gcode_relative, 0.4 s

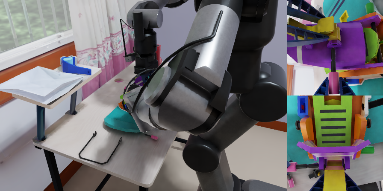R 272 4 140, -6 1 -100, -23 -97 0, 20. L 294 71 115, 41 -83 -39, -54 12 -83, 12. Camera -64 816 601, 35 -79 -50, -91 -41 0

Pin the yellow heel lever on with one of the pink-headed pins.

T1 G91 G1 X0.7 Y-0.5 Z0.3 A0.6 B0.8 C0.5 S14.3
T2 G91 G1 X-1.7 Y-3.0 Z-1.9 A-0.3 B0.8 C-0.9 S0.0
